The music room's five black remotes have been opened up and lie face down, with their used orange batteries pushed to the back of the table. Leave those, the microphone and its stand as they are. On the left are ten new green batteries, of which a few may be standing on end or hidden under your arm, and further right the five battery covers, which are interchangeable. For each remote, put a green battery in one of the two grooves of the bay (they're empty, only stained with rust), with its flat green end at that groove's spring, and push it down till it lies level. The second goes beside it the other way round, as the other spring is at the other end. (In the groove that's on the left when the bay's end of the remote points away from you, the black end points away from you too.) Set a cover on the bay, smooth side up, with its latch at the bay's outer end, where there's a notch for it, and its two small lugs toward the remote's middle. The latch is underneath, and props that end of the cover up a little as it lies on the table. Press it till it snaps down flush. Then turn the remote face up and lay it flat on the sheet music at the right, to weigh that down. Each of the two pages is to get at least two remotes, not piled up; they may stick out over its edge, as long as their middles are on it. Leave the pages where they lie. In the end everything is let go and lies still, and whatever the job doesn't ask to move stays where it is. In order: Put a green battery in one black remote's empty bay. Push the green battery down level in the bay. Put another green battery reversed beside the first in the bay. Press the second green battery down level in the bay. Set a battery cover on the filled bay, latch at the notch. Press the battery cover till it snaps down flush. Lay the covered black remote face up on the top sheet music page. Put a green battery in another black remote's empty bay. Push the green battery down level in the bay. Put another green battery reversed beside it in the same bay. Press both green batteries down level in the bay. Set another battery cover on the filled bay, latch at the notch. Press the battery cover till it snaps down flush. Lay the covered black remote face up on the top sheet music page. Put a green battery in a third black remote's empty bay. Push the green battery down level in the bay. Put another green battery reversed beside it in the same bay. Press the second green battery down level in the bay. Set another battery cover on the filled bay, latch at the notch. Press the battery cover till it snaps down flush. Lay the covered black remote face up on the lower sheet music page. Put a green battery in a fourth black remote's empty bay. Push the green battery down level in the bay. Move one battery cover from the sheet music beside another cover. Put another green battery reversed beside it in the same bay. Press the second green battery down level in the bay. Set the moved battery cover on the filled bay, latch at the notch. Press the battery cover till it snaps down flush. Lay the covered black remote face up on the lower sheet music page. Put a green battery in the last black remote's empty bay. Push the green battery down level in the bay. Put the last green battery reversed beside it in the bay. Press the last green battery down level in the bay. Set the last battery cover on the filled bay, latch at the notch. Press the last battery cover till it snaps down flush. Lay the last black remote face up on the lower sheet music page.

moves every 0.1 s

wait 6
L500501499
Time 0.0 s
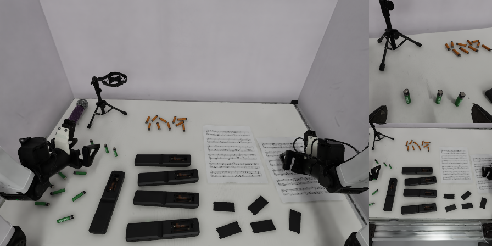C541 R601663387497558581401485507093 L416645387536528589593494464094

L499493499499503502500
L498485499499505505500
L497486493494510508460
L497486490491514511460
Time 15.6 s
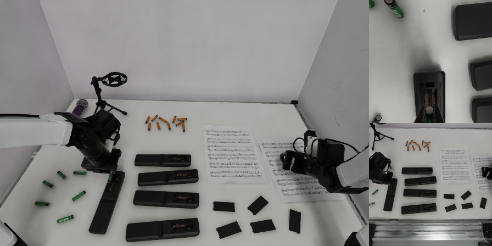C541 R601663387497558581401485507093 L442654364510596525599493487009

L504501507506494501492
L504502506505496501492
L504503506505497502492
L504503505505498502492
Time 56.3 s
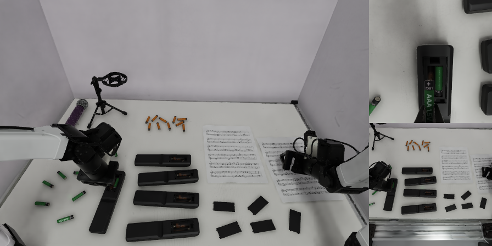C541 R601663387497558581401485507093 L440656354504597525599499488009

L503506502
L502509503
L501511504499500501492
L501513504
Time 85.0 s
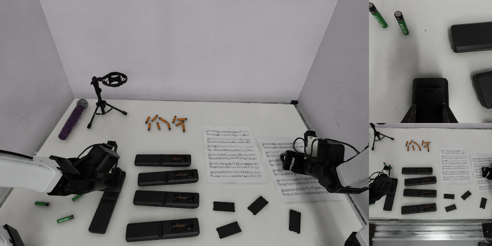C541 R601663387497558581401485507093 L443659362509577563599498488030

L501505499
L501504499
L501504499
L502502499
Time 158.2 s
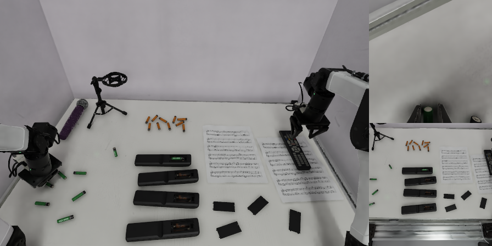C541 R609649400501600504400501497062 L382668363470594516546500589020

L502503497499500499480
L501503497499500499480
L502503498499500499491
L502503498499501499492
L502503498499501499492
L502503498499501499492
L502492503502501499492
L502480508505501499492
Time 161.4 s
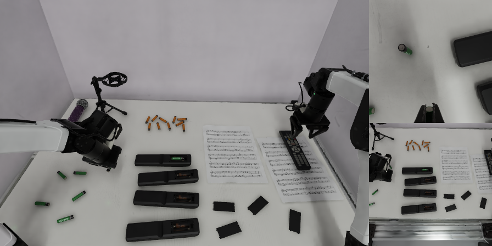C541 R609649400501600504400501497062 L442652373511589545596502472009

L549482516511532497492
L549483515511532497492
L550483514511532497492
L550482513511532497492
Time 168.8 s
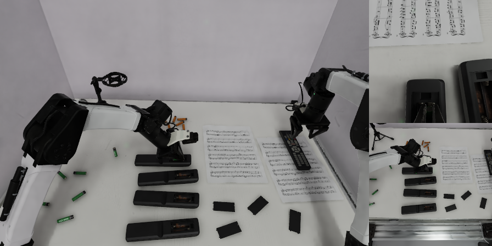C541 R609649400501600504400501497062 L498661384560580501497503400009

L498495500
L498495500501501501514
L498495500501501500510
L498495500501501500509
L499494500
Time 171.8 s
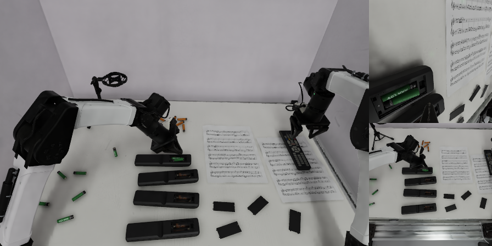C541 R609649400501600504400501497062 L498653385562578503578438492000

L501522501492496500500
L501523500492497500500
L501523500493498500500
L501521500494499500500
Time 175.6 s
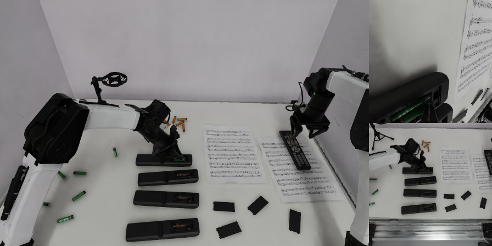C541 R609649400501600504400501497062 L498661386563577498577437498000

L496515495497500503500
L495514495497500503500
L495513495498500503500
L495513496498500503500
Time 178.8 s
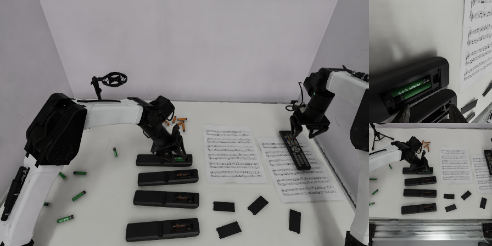C541 R609649400501600504400501497062 L497658380552585493584447485046

L532467482513524499500
L531466485514524498500
L531465486515524498500
L531465486515524497500
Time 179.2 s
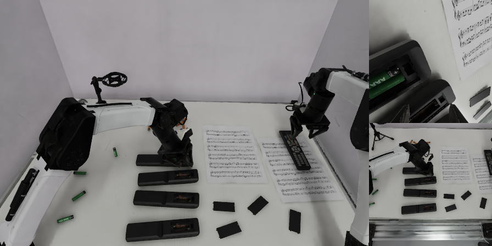C541 R609649400501600504400501497062 L503658374543589488582455463046

L532466485515524496500
L532467485515524495500
L533467485515523494500
L534466486516523493500
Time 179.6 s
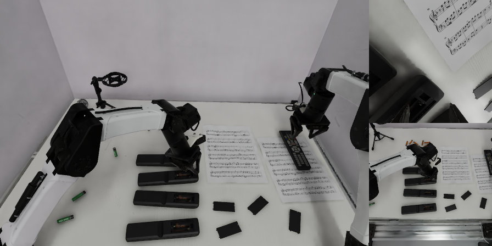C541 R609649400501600504400501497062 L507659367535593487573464442046

L535465486516523492500
L536465486516524491500
L537464486516524491500
L537465486516524490500
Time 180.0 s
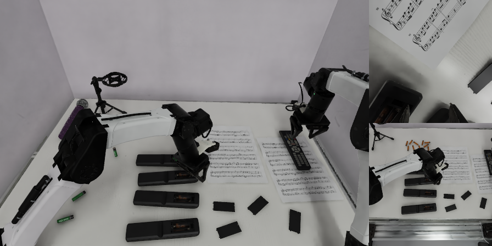C541 R609649400501600504400501497062 L513658361530595489559473424046

L537465485516524489500
L537465484515524488500
L539464485515525487500
L539467484515525486500
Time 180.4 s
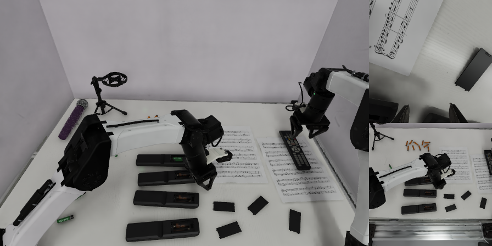C541 R609649400501600504400501497062 L517659355527596492539481410046

L537470482514525486500
L538467482514525485500
L541464483515525482500
L543462483516525480500
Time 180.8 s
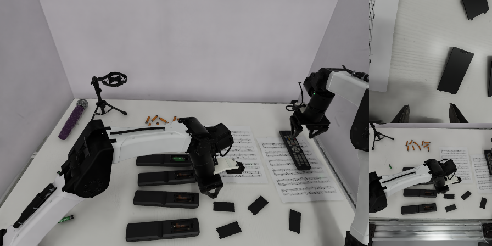C541 R609649400501600504400501497062 L522659348527596494516489402046

L545460483516525477500
L541465486513521478500
L539465491510516479500
L536463496508512479500
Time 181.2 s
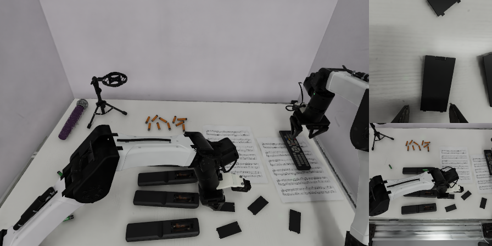C541 R609649400501600504400501497062 L526665343529596495497496400046

L534462498506509480500
L532464497505507482500
L531463496504506483500
L531464495504506483500
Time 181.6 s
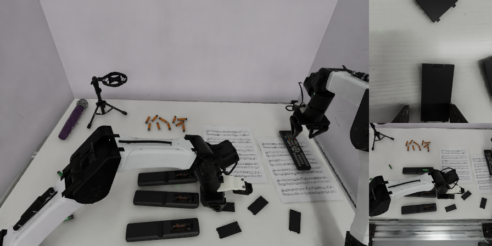C541 R609649400501600504400501497062 L527667343531595496492498400046

L528466495503505484500
L527467495502504485500
L525469493501503487500
L523471492500502487500
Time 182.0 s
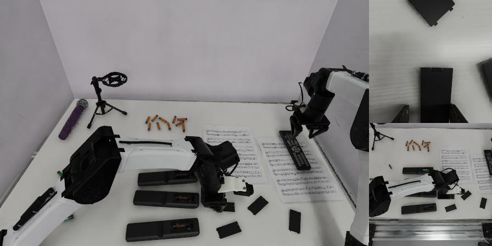C541 R609649400501600504400501497062 L528667343532595497490500400046

L523471492500502487500
L523471492500502487500
L523471492500502488500
L523471492500502488500
L523471492500502488500
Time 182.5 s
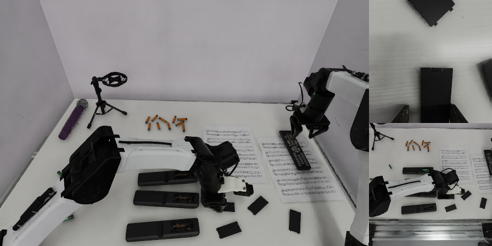C541 R609649400501600504400501497062 L528667343533594497490500400046

L523471492500502488500
L521472493499502488500
L517473497499501490500
L512474502499500492500
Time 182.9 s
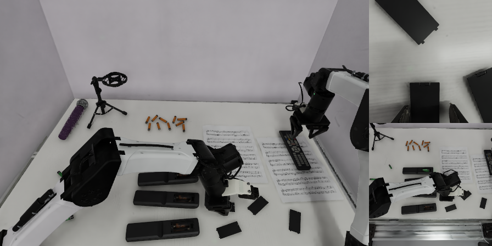C541 R609649400501600504400501497062 L532666339538593495487500401046

L508477504500499494500
L506480505501499495500
L504486506501499496500
L503492505
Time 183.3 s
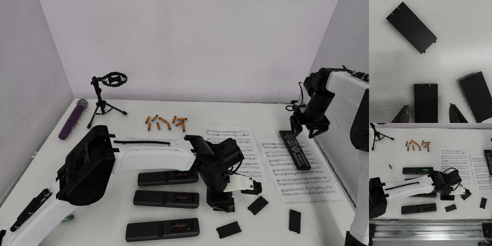C541 R609649400501600504400501497062 L534660339542591495487501401046

L501499503
L500502502
L500502502
L500502502
L500502502
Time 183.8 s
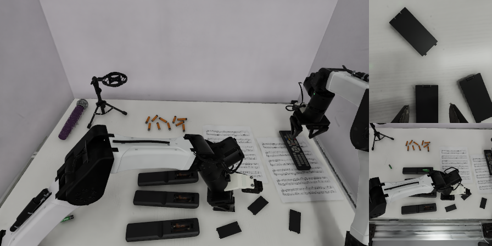C541 R609649400501600504400501497062 L534659339543590496487501401046

L499503501
L498504501
L498505501
L498505501
L498505501
L498506502501500502500
L497508504502500502500
L497514504502500503500
L497518504502500503500
L498520503501500504500
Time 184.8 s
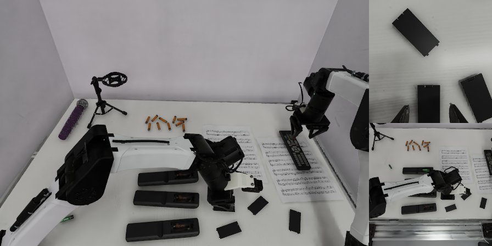C541 R609649400501600504400501497062 L534659340543590496488502401046

L498522502501500504500
L498525502501500504500
L498523502501500504500
L498521502501500503500
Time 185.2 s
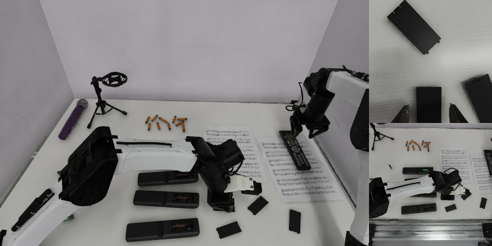C541 R609649400501600504400501497062 L534663340542591496488501401046

L498519502501500503500
L499518502
L498518501501500503500
L498517501501500503500
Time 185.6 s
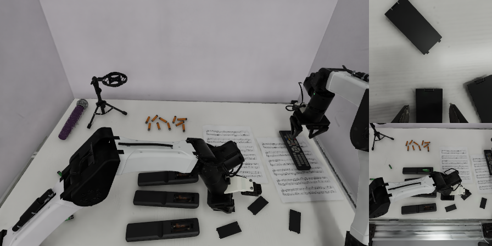C541 R609649400501600504400501497062 L534664340541591496488501401046

L498516501
L498514501
L498514501
L498514501
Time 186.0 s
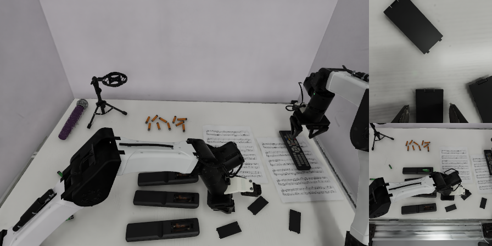C541 R609649400501600504400501497062 L534665340541591496488501401046

L498512501
L498508500
L499503500
L499503500
L499503499
L499503500
L499503500
L499503499
L499503499
L499503499
L499503499
L499503499
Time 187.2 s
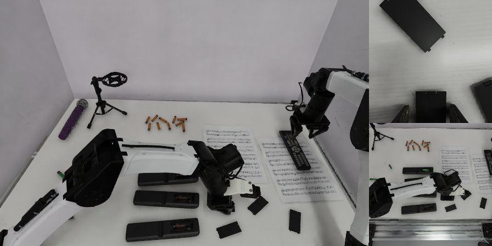C541 R609649400501600504400501497062 L534667341540592497488502401046

L499503499499501501480
L499503499499501501480
L499502500500500501487
L499502500
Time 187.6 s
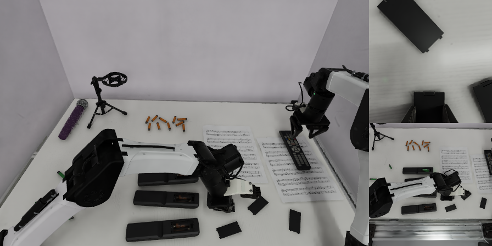C541 R609649400501600504400501497062 L534667340540592496487501401030

L498502500
L498502501
L501491502500500499506
L504479503501500498500
L502455504502500497500
L500433504502500495500
L490430512501500495500
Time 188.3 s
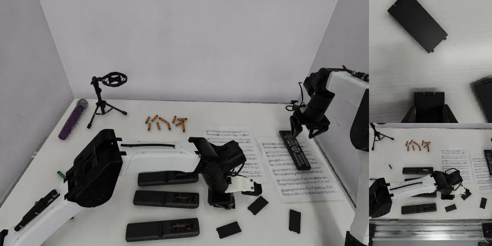C541 R609649400501600504400501497062 L534664342538592498488503401030

L480432521500500495500
L475437526500500495500
L473442532500500493500
L475448532500500491500
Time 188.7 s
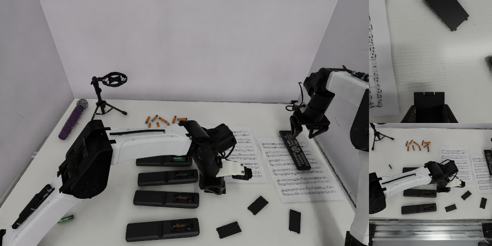C541 R609649400501600504400501497062 L526657352536593500490504401030

L476454530500502490500
L481461517499503491500
L481465517499503492500
L481466518499503492500
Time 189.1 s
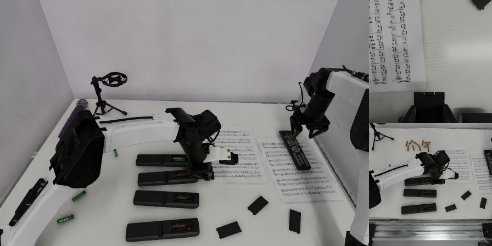C541 R609649400501600504400501497062 L519655362536593501492505400030

L478465524499502491500
L482464519499502491500
L480467521499501492500
L482471520499502492500
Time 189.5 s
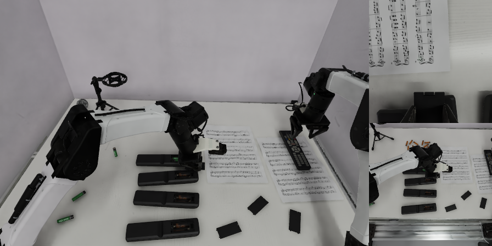C541 R609649400501600504400501497062 L512655372537593502494505400030

L480474522499502492500
L484475518498502493500
L484478518498501493500
L487479514498502493500
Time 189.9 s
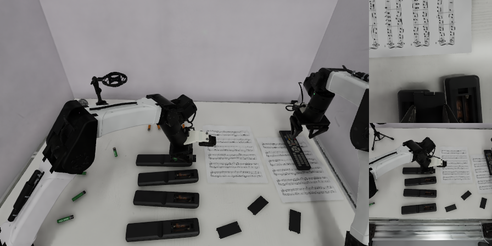C541 R609649400501600504400501497062 L505655380537593503495505400030

L492480511498502492500
L494481510498502493500
L496482508498501493500
L498483506498501493500
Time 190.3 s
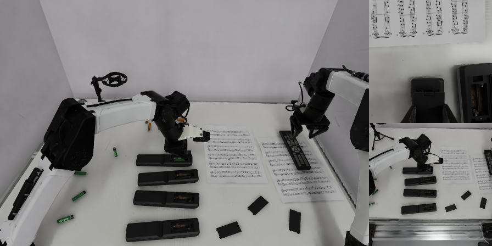C541 R609649400501600504400501497062 L501656385538592504496506400030

L501482502498502493500
L502483499497501493500
L502486498497501494500
L501488497497500494500
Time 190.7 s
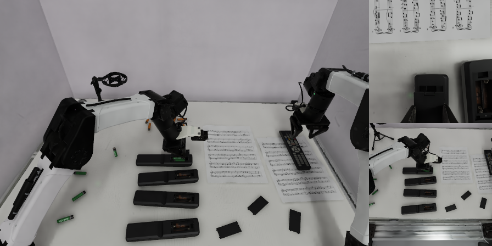C541 R609649400501600504400501497062 L499656386538592504496505400030

L500490497496500495500
L500491497496500495500
L501491496496500495500
L502489495496500495500
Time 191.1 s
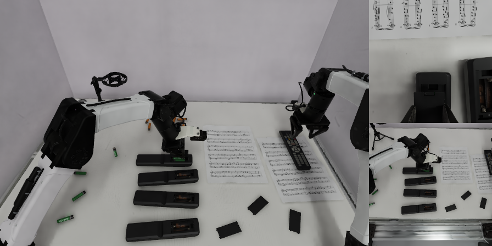C541 R609649400501600504400501497062 L499657387538593503497505400030

L502487495497501494500
L503486495497501494500
L503486495497501494500
L503487495497501495500
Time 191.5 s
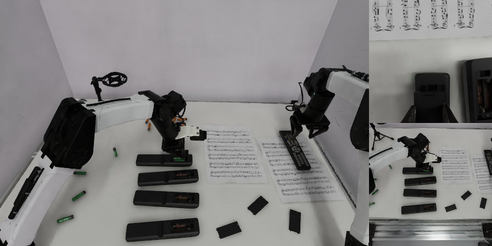C541 R609649400501600504400501497062 L499657386539592502497503400030

L502488495498500496500
L501489496499500497500
L500489497
L501488500
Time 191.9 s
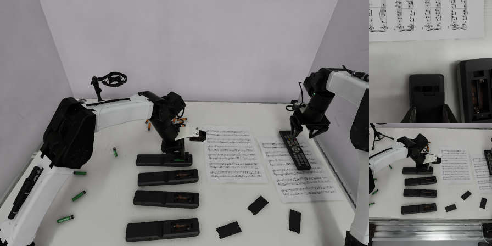C541 R609649400501600504400501497062 L499657385541591498496500400030

L501487502
L501491502
L500496501
hold
